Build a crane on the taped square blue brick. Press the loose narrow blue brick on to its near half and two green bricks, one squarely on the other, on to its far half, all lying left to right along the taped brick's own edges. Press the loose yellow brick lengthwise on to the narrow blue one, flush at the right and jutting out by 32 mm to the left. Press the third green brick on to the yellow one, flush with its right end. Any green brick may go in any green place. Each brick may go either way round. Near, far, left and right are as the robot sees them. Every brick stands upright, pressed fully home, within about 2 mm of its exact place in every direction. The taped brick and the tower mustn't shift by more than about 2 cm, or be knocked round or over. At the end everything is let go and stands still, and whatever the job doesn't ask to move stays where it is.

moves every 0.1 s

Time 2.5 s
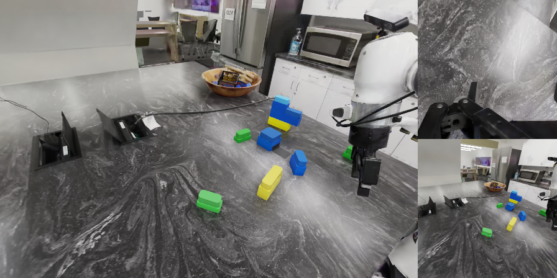C535 R601604334510595470455478414088e694507296

R493500511503497501500
R486501523505494503500
R479501535508490504500
R475500543509488504500
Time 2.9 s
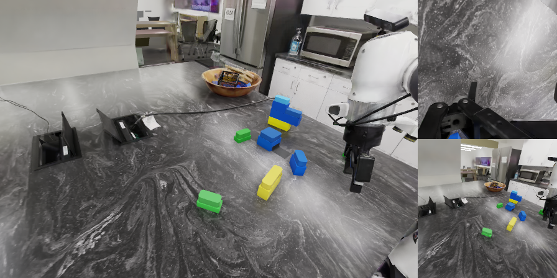C535 R597604339508597476460481410088e692506298

R473499545509487504500
R472499547509487504500
R472499548509487503500
R474499547509487503500
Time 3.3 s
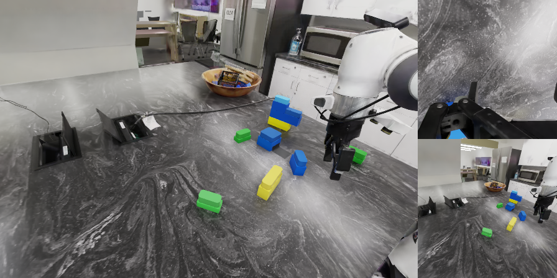C535 R589605351505599486471488405088e685502302

R480498537507490502500
R482498534506491502500
R485497531506492502500
R486497530506492502500
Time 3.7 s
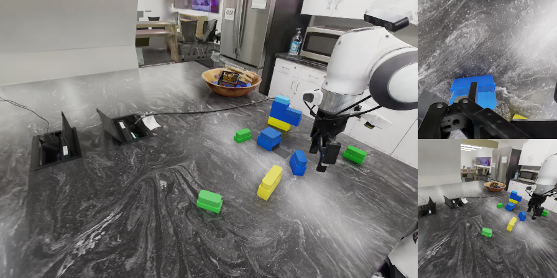C535 R584605360503600492479493402088e679500305

R488497527506493502500
R491497523505494501500
R493497520504495501500
R494497518503496500500
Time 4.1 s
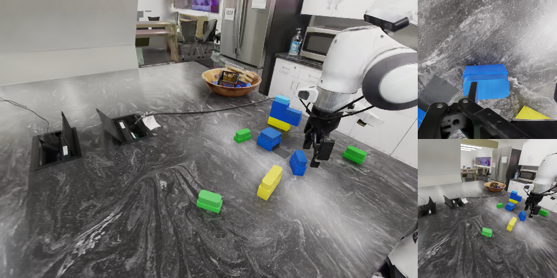C535 R581605364501600496484496401088e677499307

R494497518503496500500
R494498518504496500500
R494498518504496501500
R494498517504496501500
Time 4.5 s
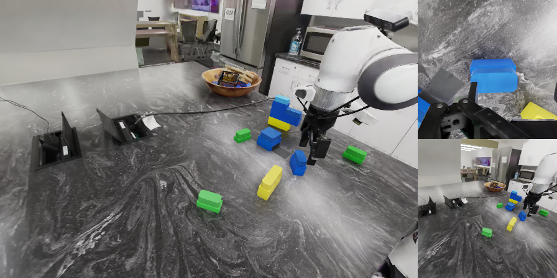C535 R579605367500600498486498401088e675499308

R496497514503497500500
R498497512502497500500
R499497510502498499500
R499497509
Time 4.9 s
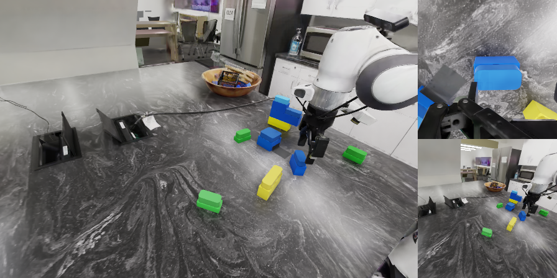C535 R579605368499600499487498401088e675499308

R500497509
R500497509
R500497507
R500498505
